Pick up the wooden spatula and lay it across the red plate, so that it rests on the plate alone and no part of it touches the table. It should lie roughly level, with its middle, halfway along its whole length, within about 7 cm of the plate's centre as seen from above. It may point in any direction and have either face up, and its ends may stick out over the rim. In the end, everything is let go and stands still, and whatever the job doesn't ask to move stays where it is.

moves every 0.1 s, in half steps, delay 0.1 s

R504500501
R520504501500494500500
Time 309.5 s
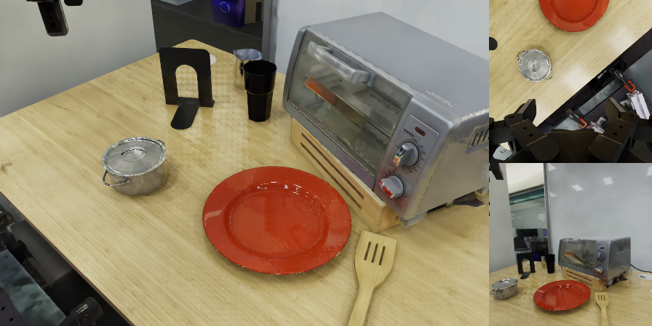C539 R449546375501600502511502401085

R540508500500488500500
R565516499498482500500
R583522496498478500500
R602528492498474500500
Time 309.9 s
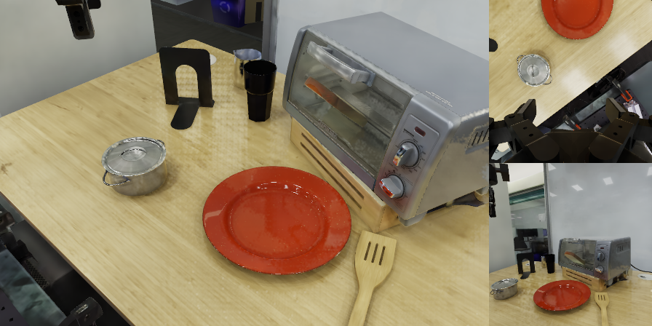C539 R457548375502600502519502402085

R615536486500468500500
R628544480498466500500
R636552469498462502500
R641560460498462502500
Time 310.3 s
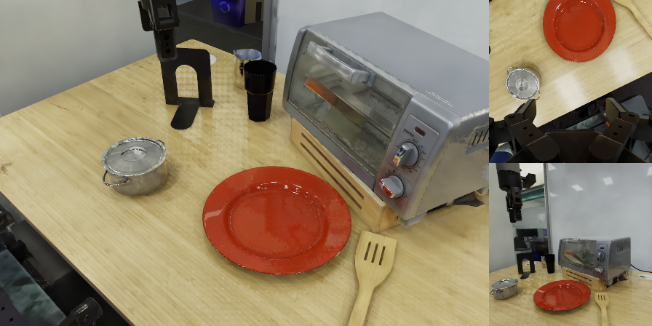C539 R479555373502600502538501408085

R643568450498460502500
R642576442498460500500
R637582433498458502500
R628588425500460502500
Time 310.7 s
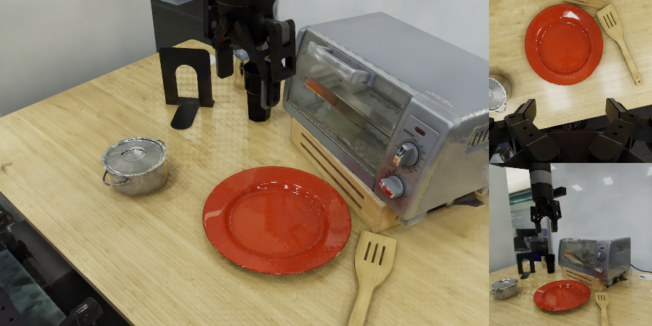C539 R505567363501600501560500420085

R619590420500460502500
R607588418500464500500
R594586421498466502500
R580582425498470502500
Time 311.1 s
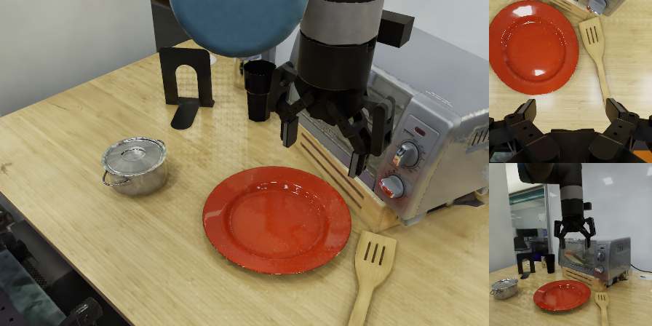C539 R527582349501600501578500438085

R564574432500474502500
R549562442500478502500
R535548456500484502500
R520530473500490502500
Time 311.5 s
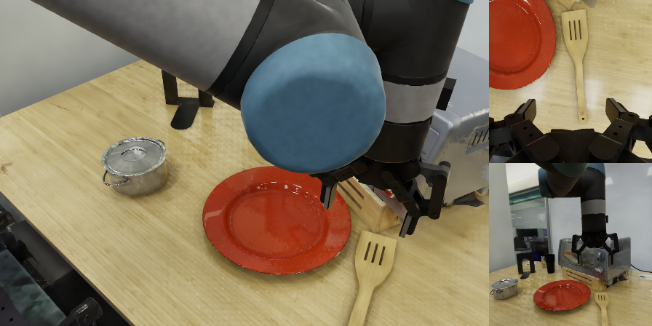C539 R538595338500600500587500451085

R508516487
R501506496
R498506500
R498504500
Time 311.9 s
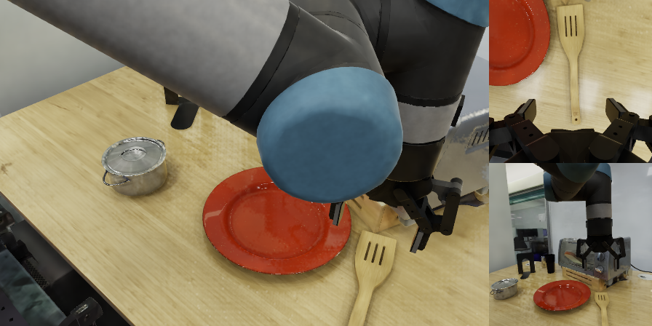C539 R540597335500600500589500454085

R498504500
R498504500
R498504500
R498504500
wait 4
R506522503
R517578507
R528646514500498500500
R525688522
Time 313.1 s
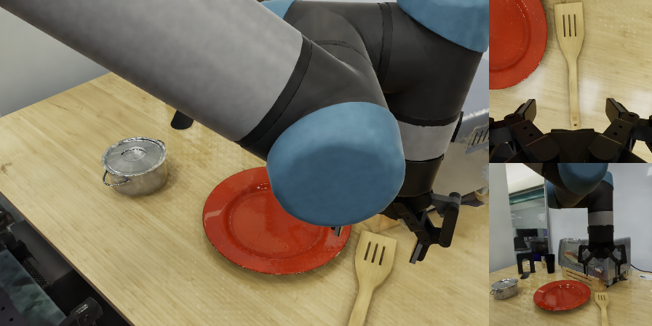C539 R542606336500600500589500454085

R515682524500496500500
R503632519
R501562510
R499514504
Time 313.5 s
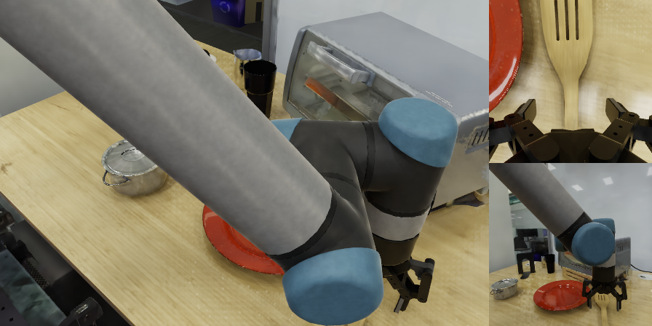C539 R545635339499600500589501455085

hold
hold
R502498502
R502498502
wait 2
R502500500500500498460
R502502498500500498460
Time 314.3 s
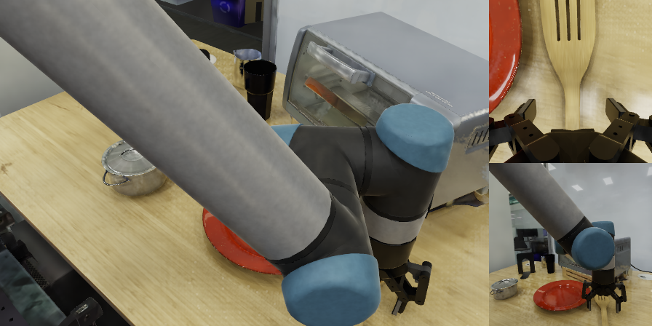C539 R544636339499600500590501455084

R502502498500500500460
R500500498500500500460
R500500498500500500460
R500502498500500500460
